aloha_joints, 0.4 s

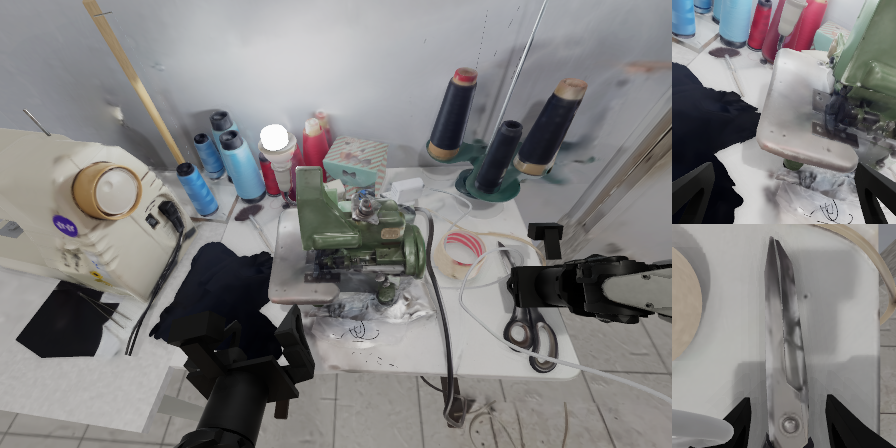R joints -65 -37 107 100 -120 -3 -59, 539 -69 22, 46 -1 -89, 1 -100 1, 45. L joints -36 8 21 -131 35 32 1, 407 364 175, 92 0 -38, 12 -95 29, 89. Camera 269 240 565, 61 7 -79, 4 -100 -6
[-0.622, 0.132, 0.359, -2.278, 0.607, 0.560, 0.011, 0.99, -1.140, -0.643, 1.859, 1.742, -2.091, -0.057, -1.035, 0.50]

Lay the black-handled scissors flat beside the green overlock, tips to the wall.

[-0.622, 0.132, 0.359, -2.278, 0.607, 0.560, 0.011, 0.99, -1.157, -0.651, 1.867, 1.759, -2.091, -0.056, -1.037, 0.55]
